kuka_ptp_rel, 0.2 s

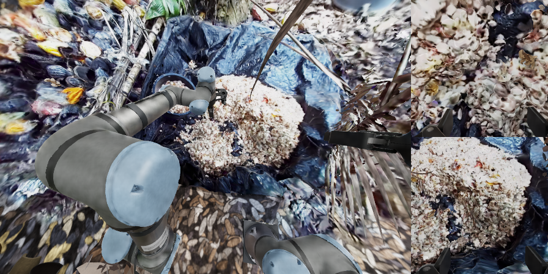R joints -72 -53 -111 -78 81 17, 372 -345 522, 47 -1 -88, -2 -100 0, 88. L joints -99 -126 -86 -51 90 68, 682 33 149, 11 -2 -99, -97 -22 -10, 88. Camera 226 -38 807, 37 11 -92, 13 -99 -7

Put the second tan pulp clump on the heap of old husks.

L: PTP_REL {A1 -2.62, A2 -3.78, A3 -2.08, A4 3.53, A5 0.14, A6 3.59}
